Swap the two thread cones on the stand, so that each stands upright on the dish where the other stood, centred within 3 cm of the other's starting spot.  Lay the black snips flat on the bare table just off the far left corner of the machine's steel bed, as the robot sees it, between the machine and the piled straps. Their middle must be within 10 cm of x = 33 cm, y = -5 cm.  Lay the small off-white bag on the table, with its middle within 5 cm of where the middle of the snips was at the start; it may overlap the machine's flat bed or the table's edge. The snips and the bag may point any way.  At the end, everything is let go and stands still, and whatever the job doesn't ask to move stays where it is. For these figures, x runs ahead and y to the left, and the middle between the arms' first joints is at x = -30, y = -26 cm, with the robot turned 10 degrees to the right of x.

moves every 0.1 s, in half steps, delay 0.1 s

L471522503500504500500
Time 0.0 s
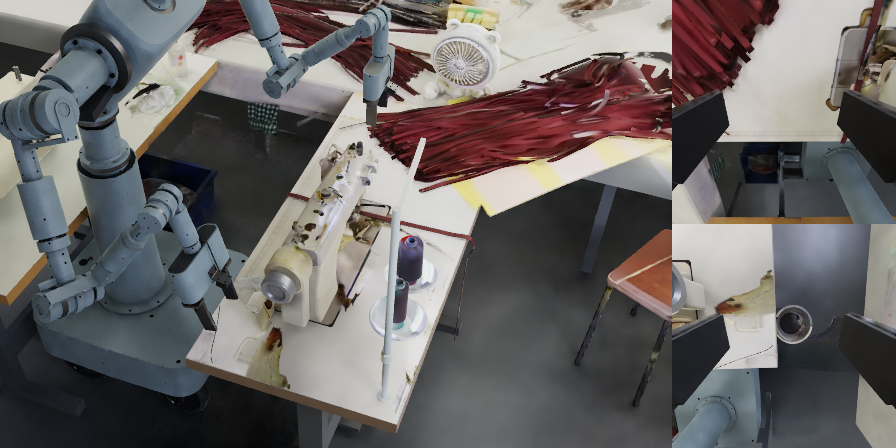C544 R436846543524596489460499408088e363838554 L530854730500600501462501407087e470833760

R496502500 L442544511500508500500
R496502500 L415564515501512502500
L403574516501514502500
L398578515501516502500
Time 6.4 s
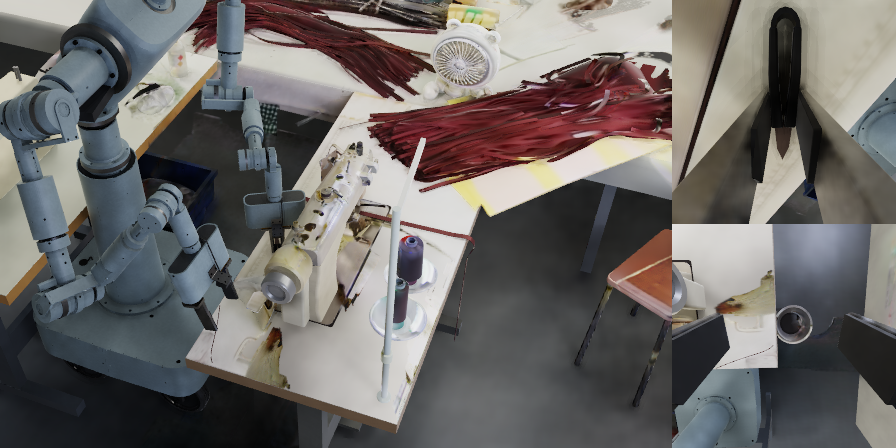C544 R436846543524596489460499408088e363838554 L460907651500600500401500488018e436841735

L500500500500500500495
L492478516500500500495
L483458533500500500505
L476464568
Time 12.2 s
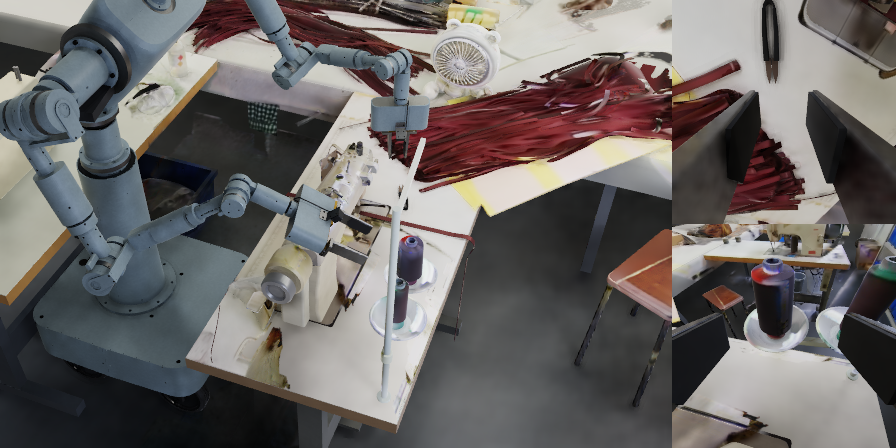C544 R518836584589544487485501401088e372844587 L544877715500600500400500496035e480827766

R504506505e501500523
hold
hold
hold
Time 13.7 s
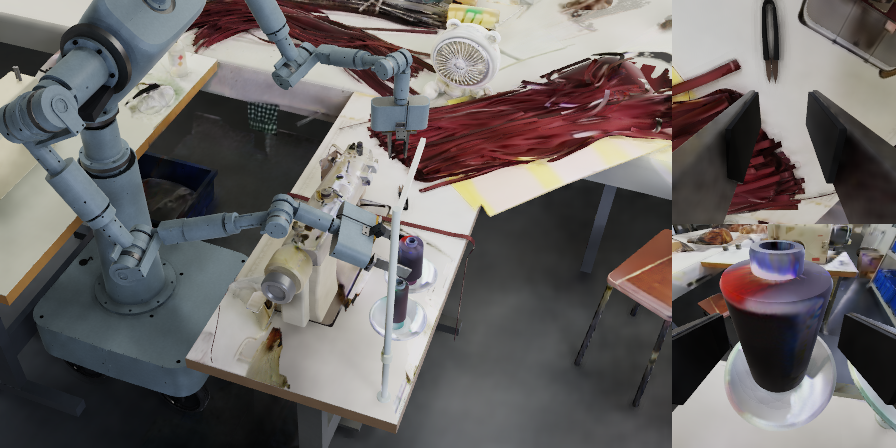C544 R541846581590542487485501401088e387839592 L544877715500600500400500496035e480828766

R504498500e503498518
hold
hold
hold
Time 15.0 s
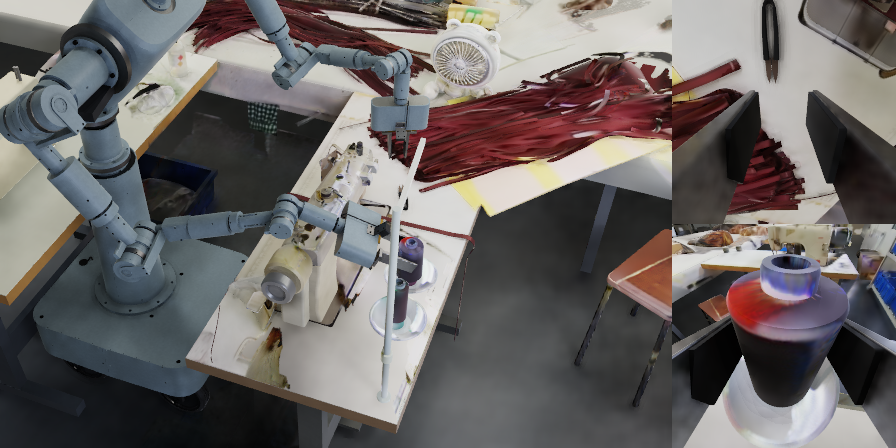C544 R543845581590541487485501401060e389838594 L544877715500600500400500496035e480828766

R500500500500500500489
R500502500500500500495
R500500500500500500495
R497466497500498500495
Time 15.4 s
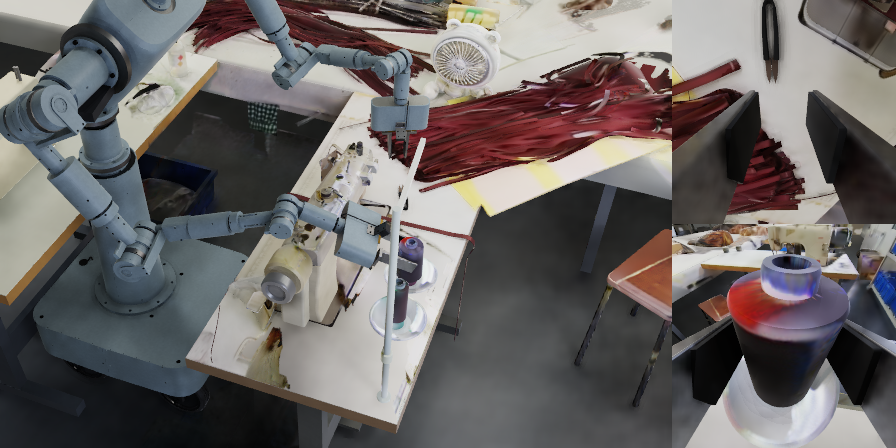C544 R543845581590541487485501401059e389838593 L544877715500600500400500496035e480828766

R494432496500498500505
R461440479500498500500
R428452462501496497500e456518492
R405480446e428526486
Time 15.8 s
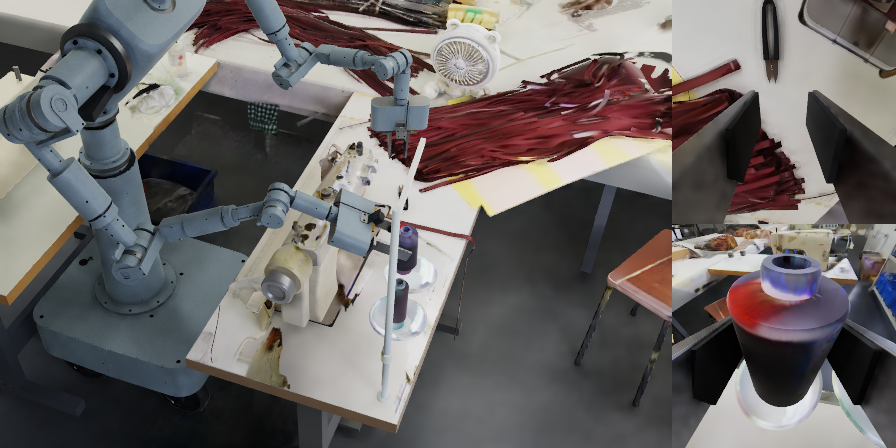C544 R537834579591541490488501401059e387839591 L544877715500600500400500496035e480828766

R393500440500498500500
R400508424
R407510415498498501500
R420514403500496500500
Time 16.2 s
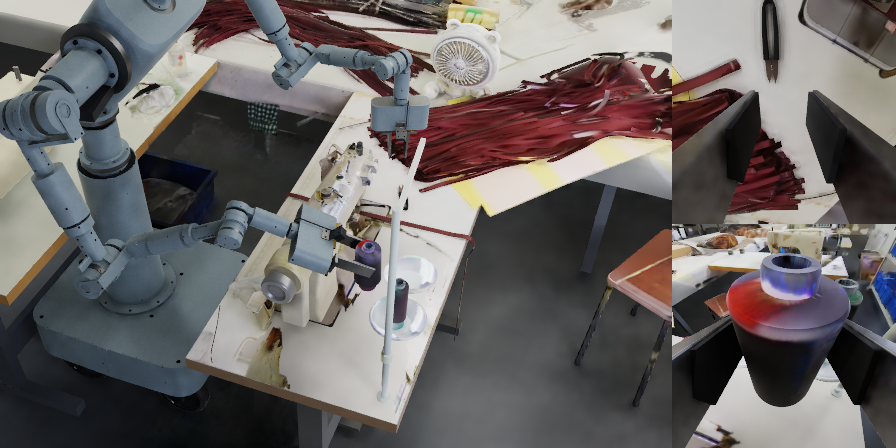C544 R516833565591541492490502401059e369844582 L544877715500600500400500496035e480828766

R431518394e429498432
R444548404499498503500e430496451
R454578419
R472608453
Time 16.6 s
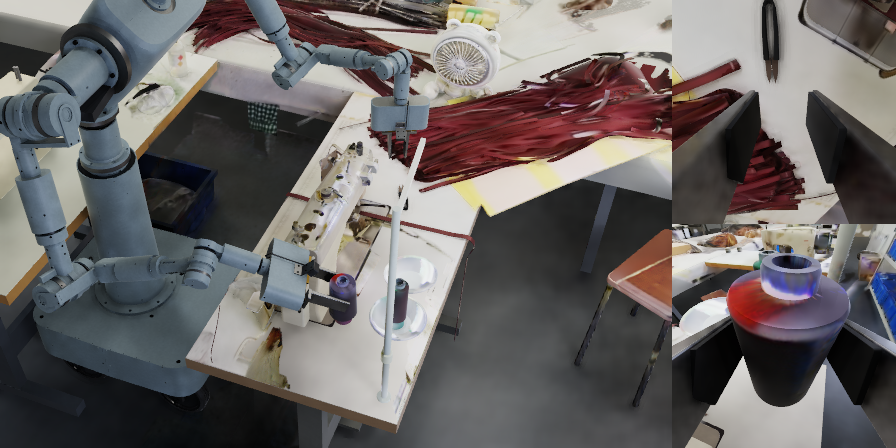C544 R503840545591541494493502400060e354844570 L544877715500600500400500496035e480828766

R489624483
R494630500
R496628500
R496612502
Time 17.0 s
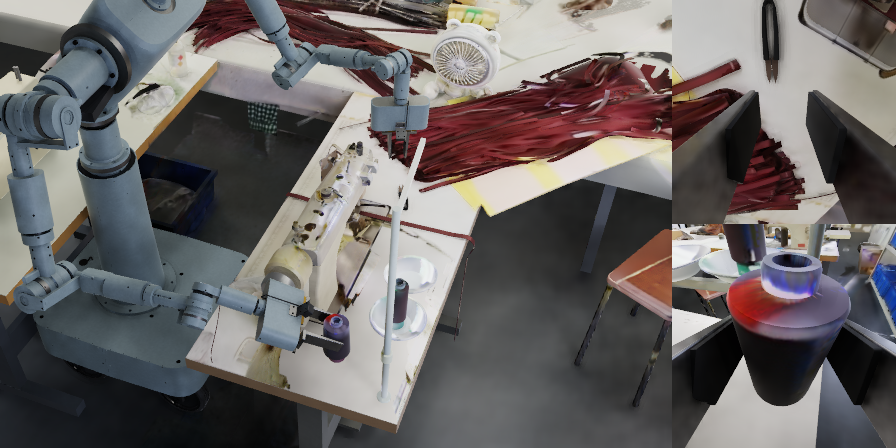C544 R500866541591541493492501400060e345844568 L544877715500600500400500496035e480828766

R496596502
R500550500
R498512501
hold
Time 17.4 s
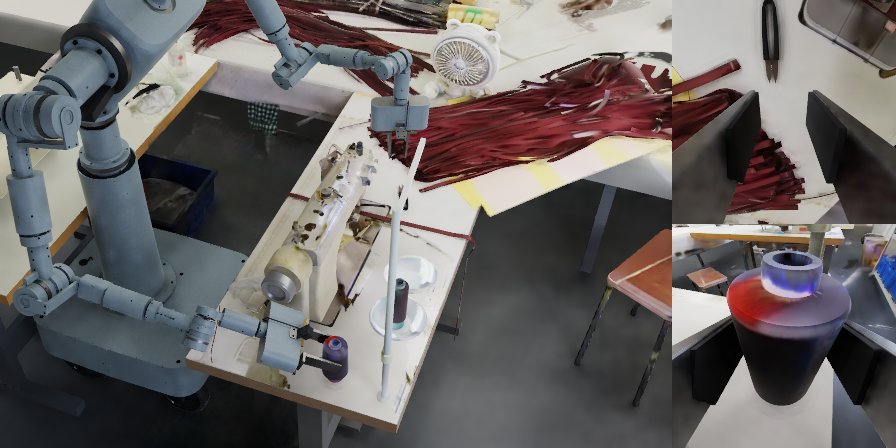C544 R499883541590542494492502400060e343843565 L544877715500600500400500496035e480828766

hold
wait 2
R500516500
R500532500
R501532502
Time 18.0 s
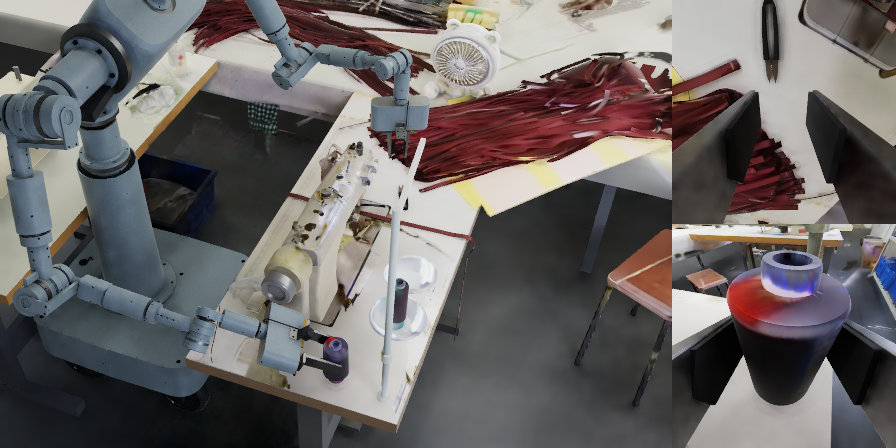C544 R499884541591542493492502400060e343843565 L544877715500600500400500496035e480828766

R500522500
R500510500
R498504501
hold
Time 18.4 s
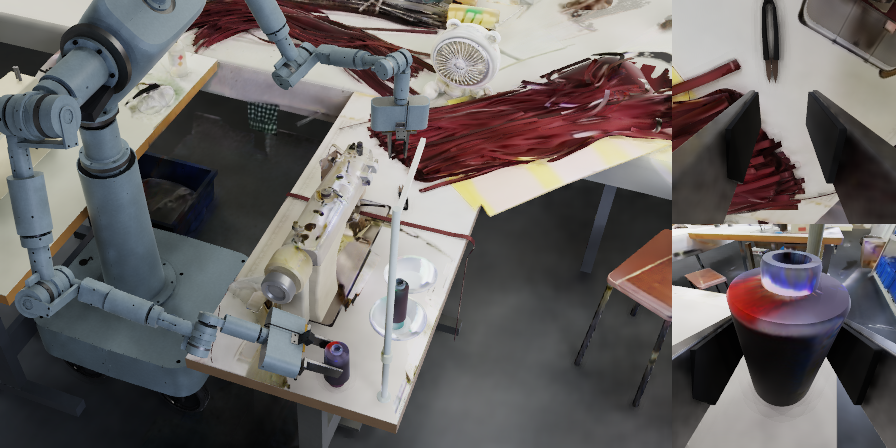C544 R500887541591541493492502400060e344843563 L544877715500600500400500496035e480828766

hold
R500502500500500500520
R500500500500500500520
R500500500500500500506
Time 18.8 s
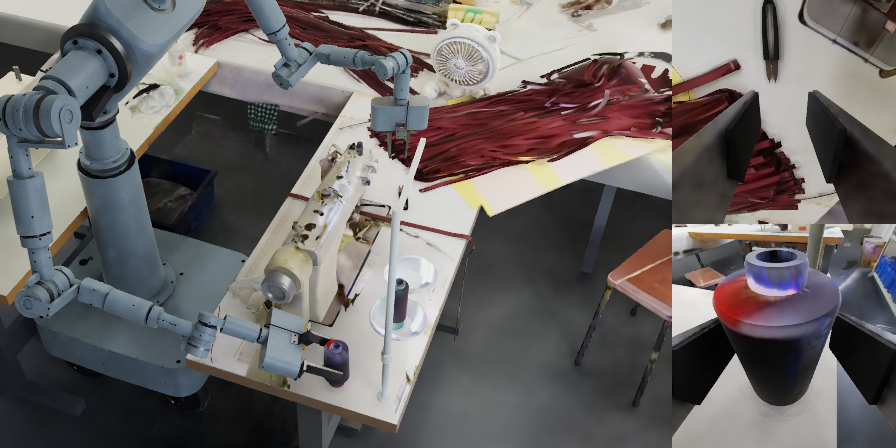C544 R500887541591541493492502400076e344843563 L544877715500600500400500496035e480828766

hold
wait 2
R494462500
R487424501
R494394500499504498500
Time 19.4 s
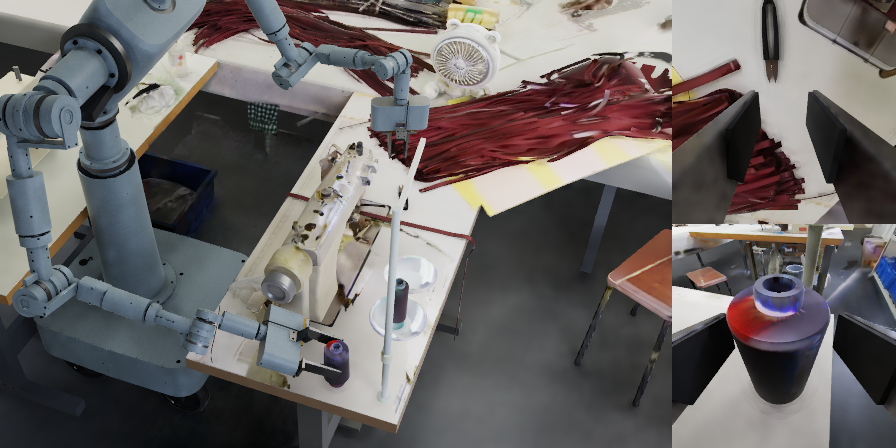C544 R499882540591542493492501400079e343843565 L544877715500600500400500496035e480828766

R499380507499506498500
R514374514499516498500
R529374518499522498500
R544382538501522497500
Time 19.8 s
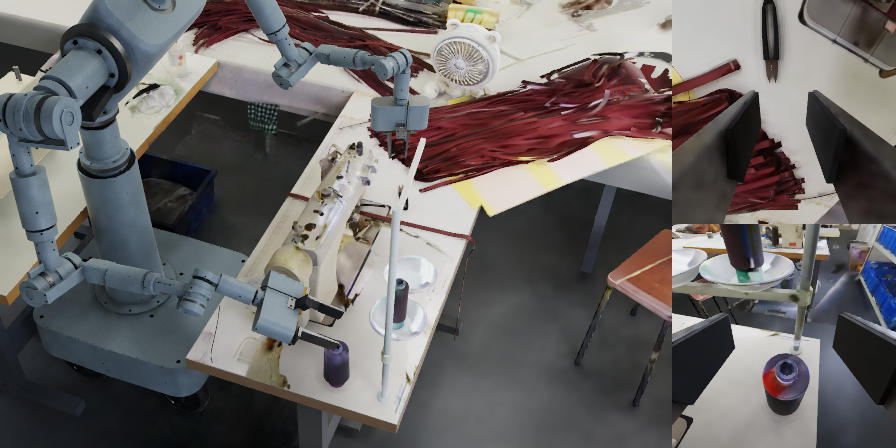C544 R499858543589543486484501401079e349845579 L544877715500600500400500496035e480828766

R554390549501524497500
R555416560501520497500
R551438561501518497500
R528468536501508497500
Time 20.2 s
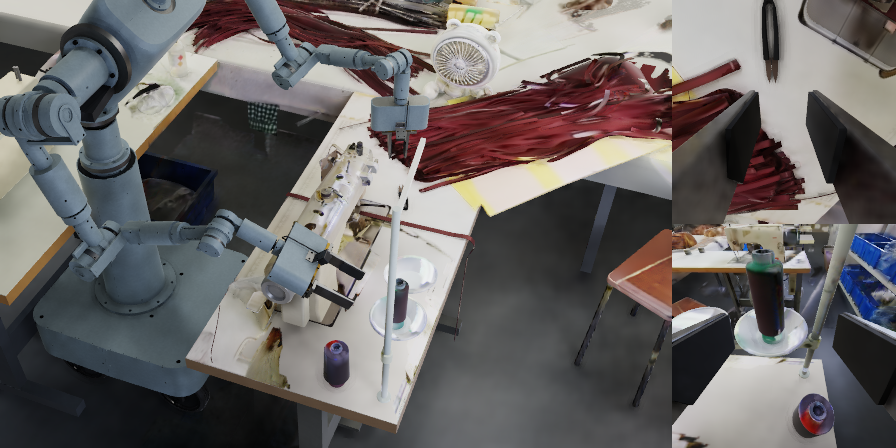C544 R510838552586542471467501405079e367844601 L544877715500600500400500496035e480828766

R510488513e507498501
hold
hold
hold
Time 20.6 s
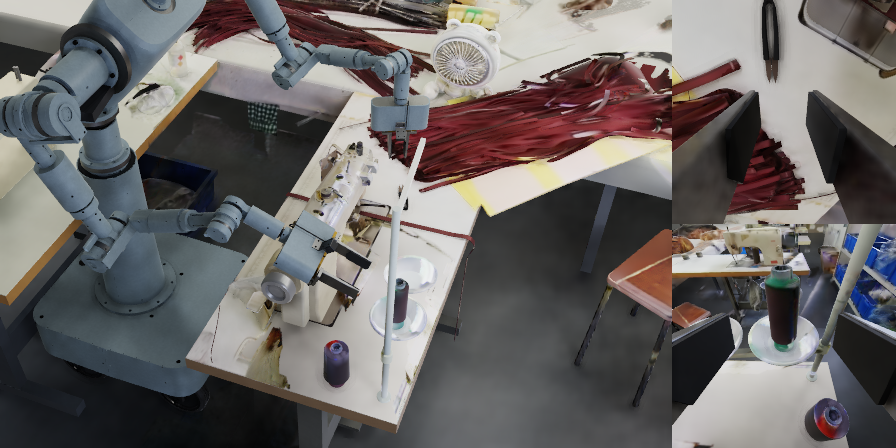C544 R512835556586541470466502406079e372842606 L544877715500600500400500496035e480828766

hold
R524512490500500500493
R548524480500500500493
R556526479
R557524477
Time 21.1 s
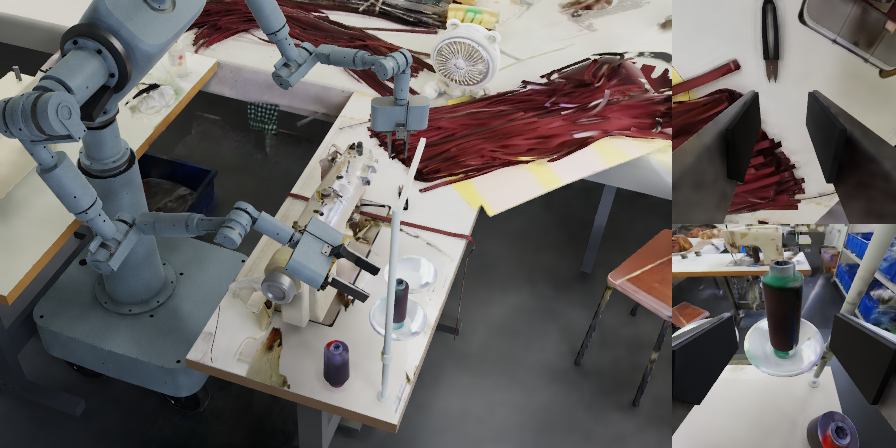C544 R519839554586541470466502406073e376842604 L544877715500600500400500496035e480828766

R556520479e539492463
R553518481e539490463
R541512483
R532506487
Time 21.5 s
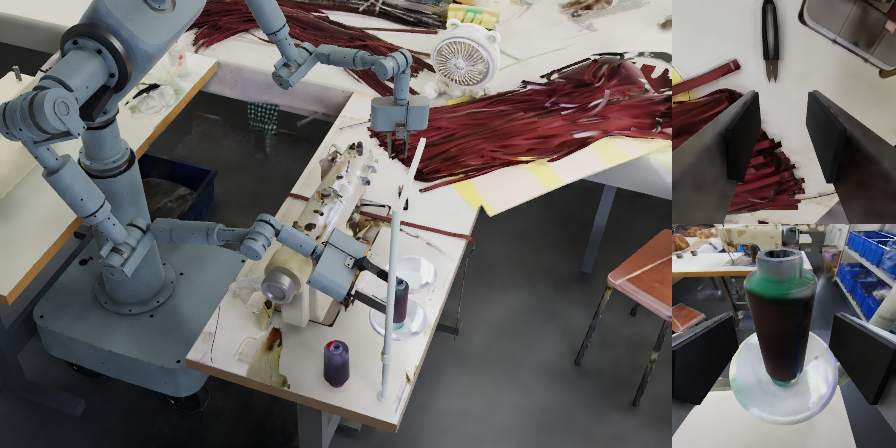C544 R530843550586541470466502406073e384840598 L544877715500600500400500496035e480828766

R517502493
R504500498
hold
hold
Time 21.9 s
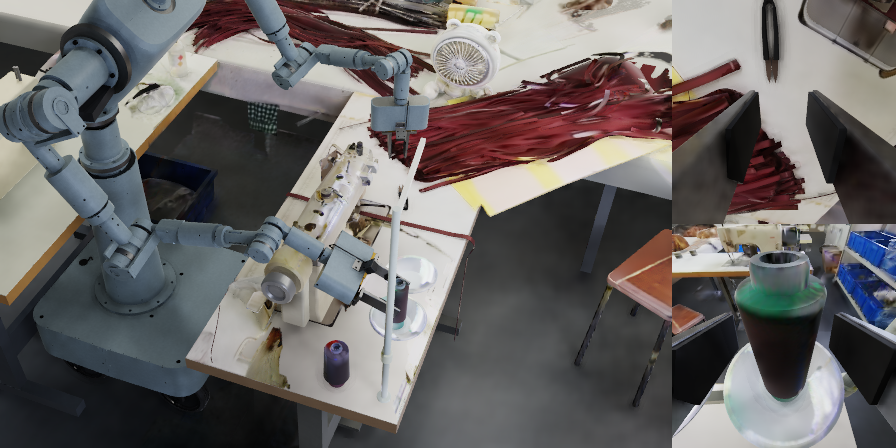C544 R533844548586541470466502406073e386839596 L544877715500600500400500496035e480828766

R500500500500500500495
R500500500500500500495
R500500500500500500489
R500500500500500500489
R500500500500502500489
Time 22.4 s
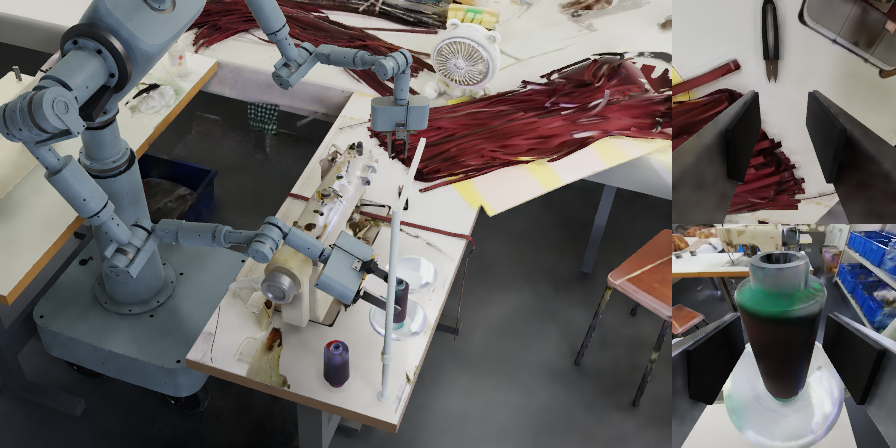C544 R533844548586541470466502406061e386839596 L544877715500600500400500496035e480828766

R500500500500500500489
R500500500500500500489
R500500500498500501489
R500500500500500500489
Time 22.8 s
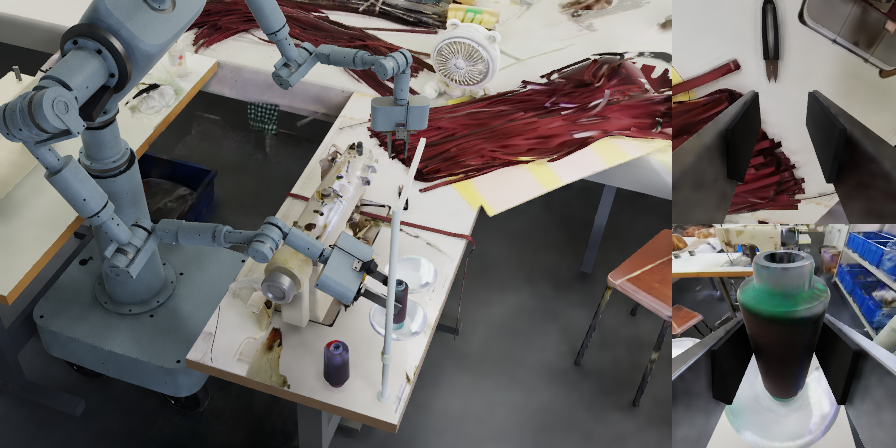C544 R533844548586541469466502406045e386839596 L544877715500600500400500496035e480828766

R499500498500500500489
R501500502500500500495
R500500500500500500495
R501468502500496500495
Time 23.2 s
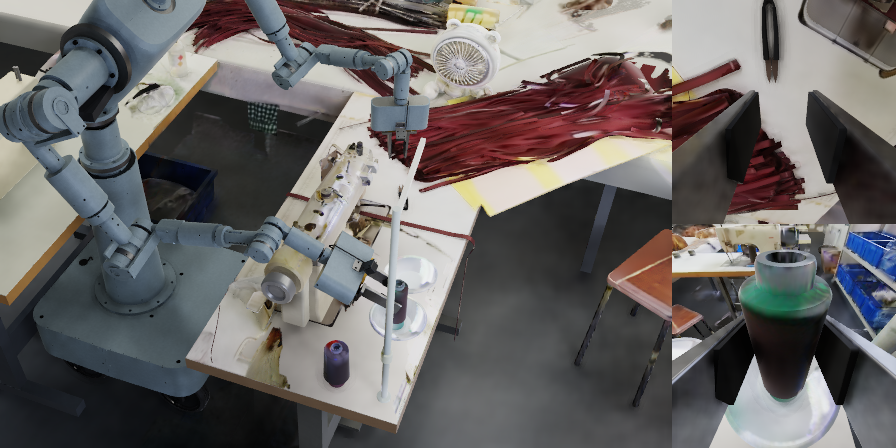C544 R533844548586541469466502406044e387839596 L544877715500600500400500496035e480828766

R502436504500492500505
R512438536499488498500
R522450569499486498500
R528474595500484500500
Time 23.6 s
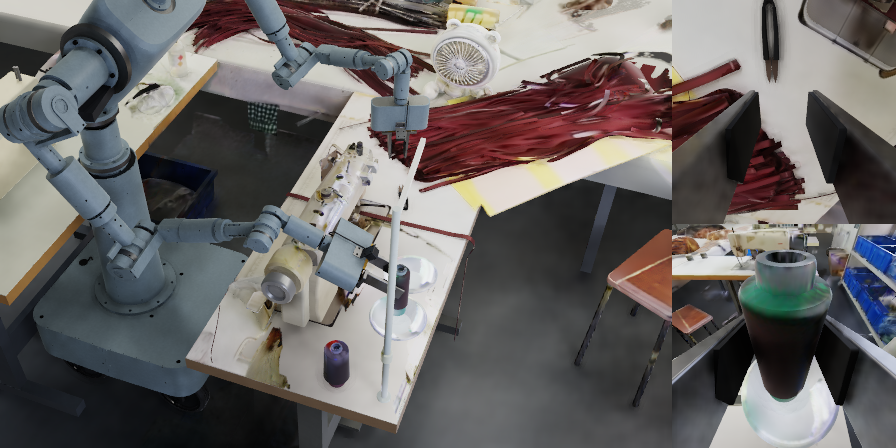C544 R534834553587542475472501404044e389838595 L544877715500600500400500496035e480828766

R534492609500484500500
R530506606500486500500
R528512596500486500500
R518534560500492500500
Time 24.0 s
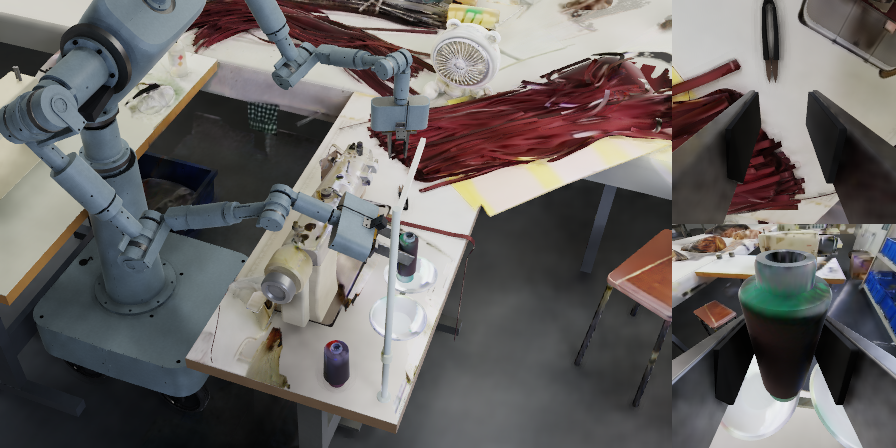C544 R541833575590542485483502401044e392836600 L544877715500600500400500496035e480828766

R507550527
R500532511
R499510503e498502490
Re502502488
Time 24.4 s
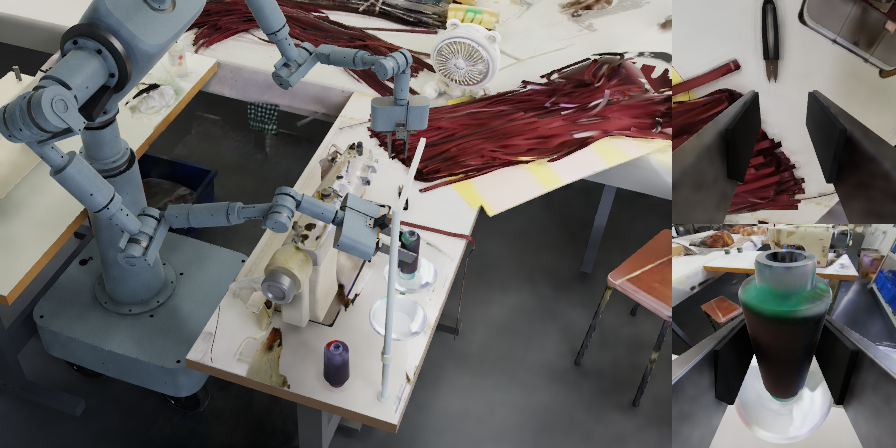C544 R543840582590542488486502401044e390837603 L544877715500600500400500496035e480828766

hold
hold
hold
R500516500
R500532500
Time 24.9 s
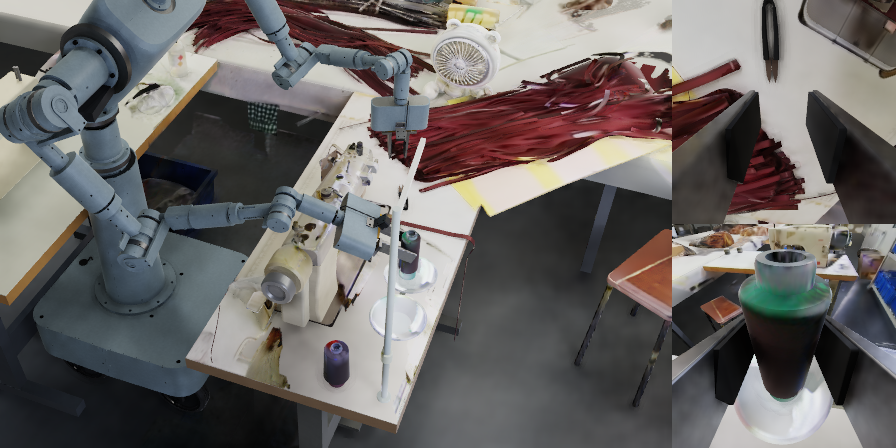C544 R543839582590541487486502401044e390837602 L544877715500600500400500496035e480828766

R498532501
R498524501
R500510500
hold
